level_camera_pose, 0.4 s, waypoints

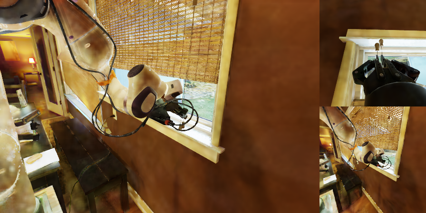R 115 276 698, 58 66 48, -65 1 76, 16. Camera 386, 0 31 95, 100 -1 0
R529569424558566548435501576016

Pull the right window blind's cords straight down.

R527592423556567548435500576000
